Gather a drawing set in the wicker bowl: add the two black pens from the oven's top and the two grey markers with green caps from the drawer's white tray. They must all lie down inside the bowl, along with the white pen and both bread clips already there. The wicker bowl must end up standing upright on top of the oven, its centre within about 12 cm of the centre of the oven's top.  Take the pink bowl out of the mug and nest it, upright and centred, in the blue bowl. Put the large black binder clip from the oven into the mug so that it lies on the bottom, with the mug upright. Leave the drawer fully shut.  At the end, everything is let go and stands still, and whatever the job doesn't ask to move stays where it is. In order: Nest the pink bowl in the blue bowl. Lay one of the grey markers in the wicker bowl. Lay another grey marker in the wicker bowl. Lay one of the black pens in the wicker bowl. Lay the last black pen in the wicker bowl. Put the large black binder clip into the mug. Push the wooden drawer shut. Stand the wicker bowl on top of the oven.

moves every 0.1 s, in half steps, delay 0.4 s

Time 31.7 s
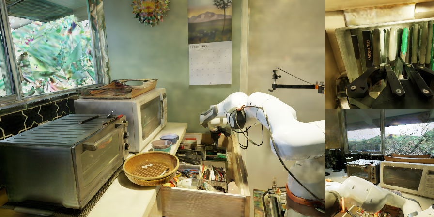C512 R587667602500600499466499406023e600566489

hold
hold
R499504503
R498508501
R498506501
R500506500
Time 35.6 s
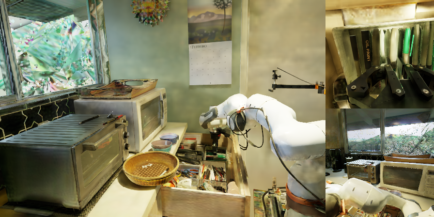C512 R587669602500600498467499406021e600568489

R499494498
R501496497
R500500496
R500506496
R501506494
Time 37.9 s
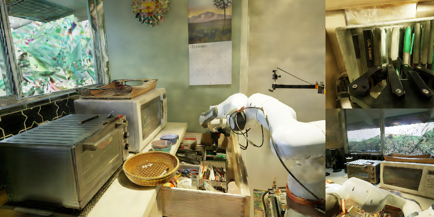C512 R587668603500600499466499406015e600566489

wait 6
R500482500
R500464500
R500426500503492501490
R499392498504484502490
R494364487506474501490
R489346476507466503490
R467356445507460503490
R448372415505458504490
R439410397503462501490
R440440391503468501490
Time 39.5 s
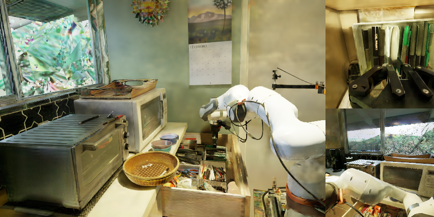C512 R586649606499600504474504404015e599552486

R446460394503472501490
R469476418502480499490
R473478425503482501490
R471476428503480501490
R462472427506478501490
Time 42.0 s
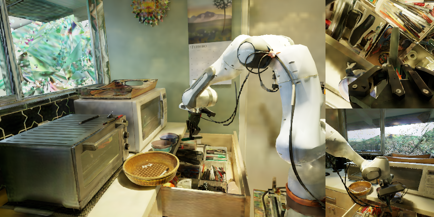C512 R537615545488598513535517408015e594497444

R466472462506484501490
R464472459506484501490
R461470458507484503490
R455468453507484503490
R463472464507486503490
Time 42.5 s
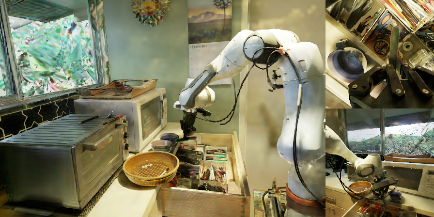C512 R527611533485598515544520413015e595494437

R461472461505488504490
R460472459505488504490
R453470452507486503490
R461474465504490502490
R457474463504490502490
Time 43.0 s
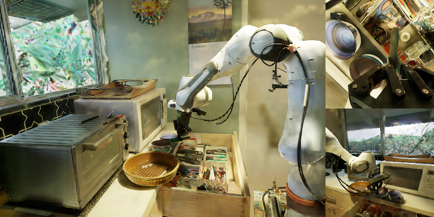C512 R519606522483597516553523418015e597491431

R455476460504490502490
R448476452505488504490
R457478463505492504490
R454480461505490504490
R451480460505490504490
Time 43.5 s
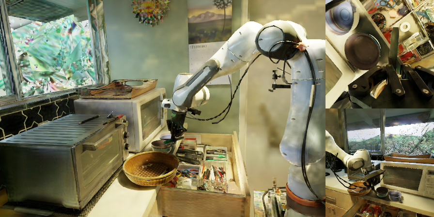C512 R510603512481597516561525425015e598490426

R444480453505488504490
R453484464505490504490
R452486462505490504490
R448488460505488504490
R441490452505486504490
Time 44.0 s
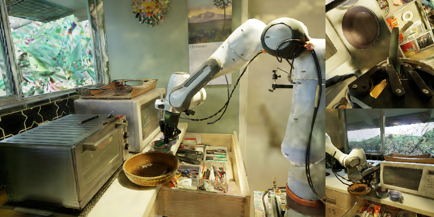C512 R500601500478596517569528433015e598489422

R450490466505490504490
R447496465503490505490
R443502463503488505490
R436508456505486504490
R445510469502490503490
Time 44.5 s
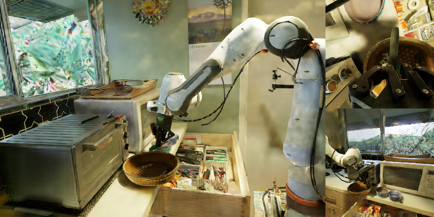C512 R491600488475595517576530442015e597489420

R444532479502492503490
R443550489500496504490
R441562493500496504490
R447572503
R454570513
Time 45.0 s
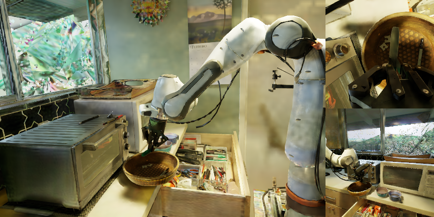C512 R483601477472594517581533452015e595489420

R460562523497506502490
R465550530497506502490
R466538532499506503490
R467530533499506503490
R471526533499508503490
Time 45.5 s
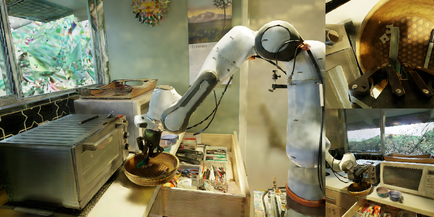C512 R478612472471594517583534455015e589492424

R474524533499508503490
R476518532499508503490
R477518534499506503490
R477516534499506503490
R477516534499506503490
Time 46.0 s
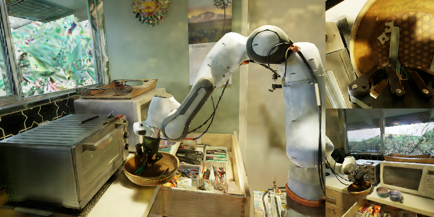C512 R476618472471594516583534455015e585494427

R478514533500506500490
R478510533500506500490
R478506533501506502490
R478506533501506502490
R480504532499508503490
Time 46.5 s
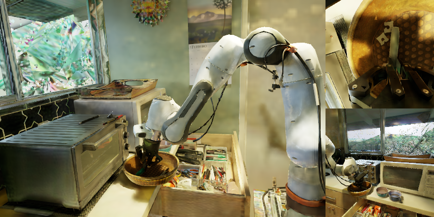C512 R476621472470594516583534455015e583495428

R480504532499508503490
R481504529
R484504520
R489504509
R496502500
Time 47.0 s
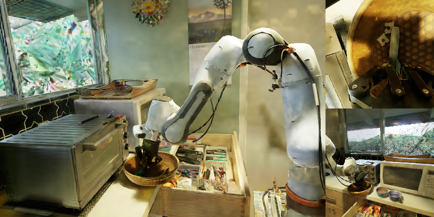C512 R475621474470594517582534454015e582496429

hold
R502496496
R503496498
R504496500
R504496500
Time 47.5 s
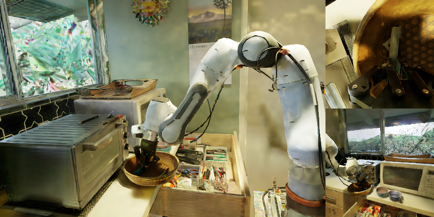C512 R473622477470594517581534452015e580497431

R504496500
R504496500
R504496500
R504496500
R506496498
R506498498
R506500498
R506500498
R506502498
R503500498
hold
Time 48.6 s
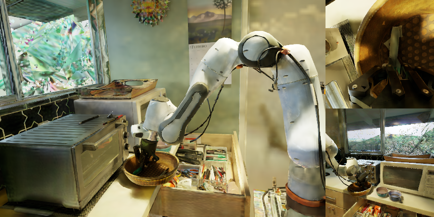C512 R473622477470594517581535453015e580497431

hold
hold
hold
R500502500499500498514
R500502500499498498509
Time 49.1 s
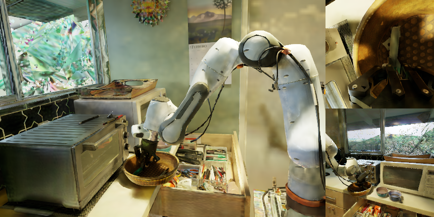C512 R473622476470594517581535452015e581497430

R500502500499498498509
hold
hold
hold
hold
hold
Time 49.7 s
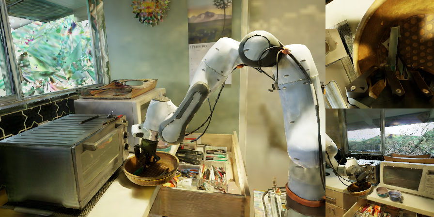C512 R473622476470594517580535452024e581497430

hold
hold
hold
R502470499500502500500
R507442496500506500500
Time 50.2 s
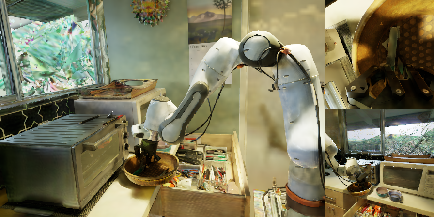C512 R474622476470594517581534453024e581497430

R526406507497516499500
R545382519493528497500
R562402541493530497500
R570432557496528498500
R574466567496524498500
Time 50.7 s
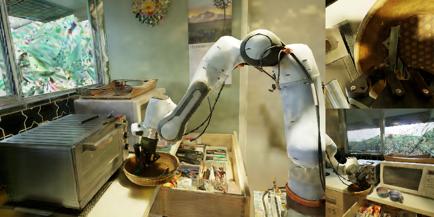C512 R474617476471594516580533450024e584495429

R558494550496518498500
R560508552496518498500
R560512557496518498500
R568512566496520498500
R556508554497516499500
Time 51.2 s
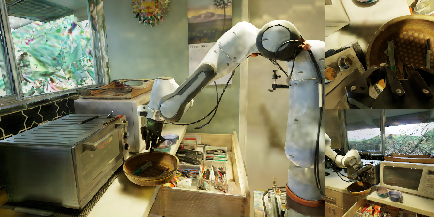C512 R484603486476595517572530437024e592491424

R557510556497516499500
R560514557497516499500
R567518564496518498500
R555516553496514498500
R555520555496514498500
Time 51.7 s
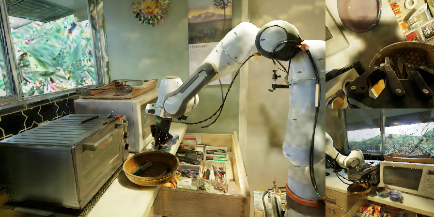C512 R494605497478596517565527429024e594491425

R554524558497516499500
R559530567496518498500
R548528557497514499500
R548530560497514499500
R548528564497516499500
